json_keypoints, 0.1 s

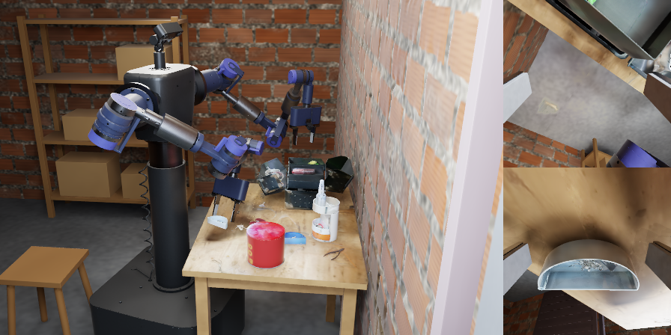R 205 -3 27, -11 -36 -93, 96 -29 -1, 90. L 415 482 236, -5 0 -100, -66 -75 3, 90. Camera 934 -1680 909, -32 88 -34, 94 34 0
{"right": {"points": [218.5, 39.8, 138.4, 152.1, 12.5, 27.6, 257.4, -19.2, 26.9]}, "left": {"points": [421.2, 482.0, 355.8, 378.4, 441.4, 237.8, 450.9, 523.5, 234.1]}}

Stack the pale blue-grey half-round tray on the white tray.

{"right": {"points": [218.6, 39.5, 136.6, 152.4, 13.0, 25.5, 257.7, -18.6, 24.7]}, "left": {"points": [421.1, 482.1, 355.7, 378.2, 441.6, 237.7, 450.7, 523.8, 234.1]}}
